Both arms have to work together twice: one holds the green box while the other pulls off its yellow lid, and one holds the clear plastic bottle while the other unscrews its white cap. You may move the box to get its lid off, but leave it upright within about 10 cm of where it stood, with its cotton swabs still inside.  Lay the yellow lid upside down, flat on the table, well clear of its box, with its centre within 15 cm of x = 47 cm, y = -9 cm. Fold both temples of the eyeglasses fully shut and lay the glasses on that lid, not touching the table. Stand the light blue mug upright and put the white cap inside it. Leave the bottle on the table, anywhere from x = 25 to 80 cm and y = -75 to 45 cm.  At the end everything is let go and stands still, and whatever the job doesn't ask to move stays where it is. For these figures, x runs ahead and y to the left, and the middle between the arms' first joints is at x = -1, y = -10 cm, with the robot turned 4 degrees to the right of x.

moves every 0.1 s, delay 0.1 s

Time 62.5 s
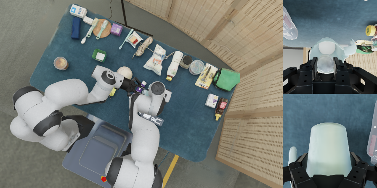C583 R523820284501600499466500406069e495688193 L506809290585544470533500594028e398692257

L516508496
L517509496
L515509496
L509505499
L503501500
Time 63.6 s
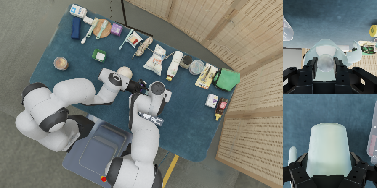C583 R523820284501600499466500406069e495688193 L513813288585544470533500594034e402695260

hold
hold
hold
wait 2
L492496503
L484492505
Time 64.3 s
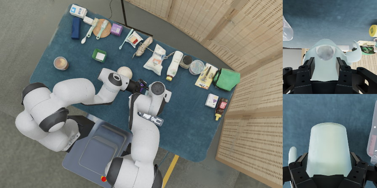C583 R523820284501600499466500406069e495688193 L512812288585544470533500594038e401694259

L474487508
L470486508
R499502501503500507490 L464485510
R499503501505500513490 L459483512
R501506500508500521490 L465485510
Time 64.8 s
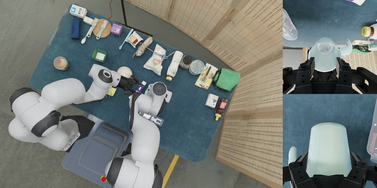C583 R522820284492600502466500406069e497689194 L496805294585545471533500595038e394690255

R499507501510500526490 L475489507
R498507502511500529490 L490496501
R499506503511500529490 L497499499
R498508503512500533490 L500499498
R499509503514500537490
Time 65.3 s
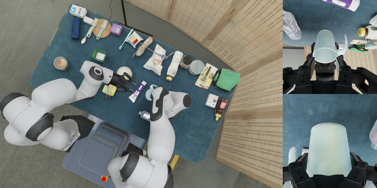C583 R521823284443580520466499406069e512695195 L489803296585544470533500594038e389687251

R503511501512500532490
R503512501509500525490
R497511503505500515490
R498511503503500509490
R500516500
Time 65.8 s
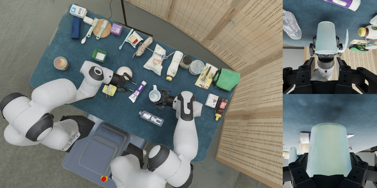C583 R521829285416546530466499406069e533709198 L489803296585544470533500594038e389687251

R501519499
R500518499
R500514499
R500507499
R501504499
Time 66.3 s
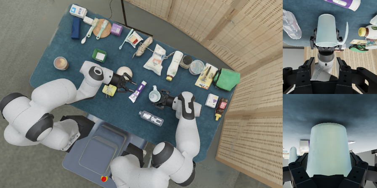C583 R521835285416545530466499406069e537714199 L489802296585544470533500594038e389687251

R500503498
R500503498
R500503498
R500503498
R499503499
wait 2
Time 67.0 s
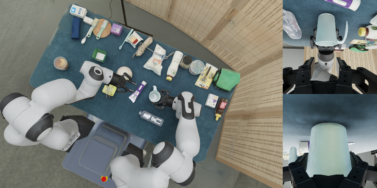C583 R521836285416545530466499406069e537714200 L489802296585544470533500594038e389687251

hold
hold
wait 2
R501499500500500500516
R501499500500500500516
R501499500500500500516
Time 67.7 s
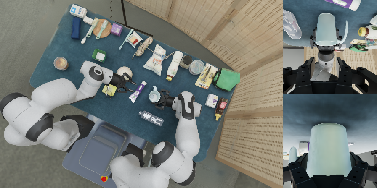C583 R521836285416545530466499406074e537714200 L489802296585544470533500594038e389687251

R500499499500500500510
R510494496
R520489492
R529483490
R528483490
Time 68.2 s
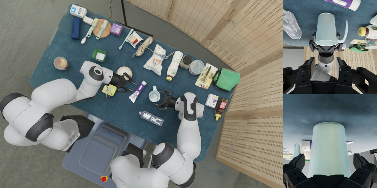C583 R529832282416545530466499406084e537713198 L489802296585544470533500594038e389687251

R526481491
R525478490
R522479491
R517483493
R507493498
